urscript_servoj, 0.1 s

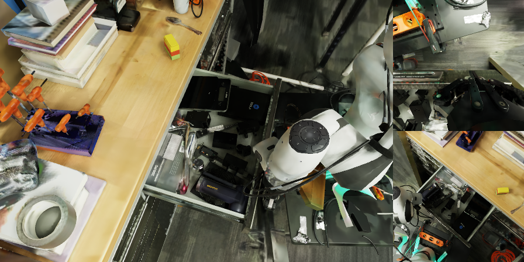R joints 29 -9 10 -163 2 155 50, 284 227 274, 0 1 -100, 23 97 1, 0. Camera 466 479 1037, 4 -51 -86, -100 -8 0
servoj([0.5128, -0.1651, 0.1666, -2.8507, 0.0341, 2.7075, 0.8687])
rq_move(255)

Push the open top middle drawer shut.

servoj([0.5009, -0.0596, 0.1769, -2.8558, -0.0290, 2.8088, 0.9193])
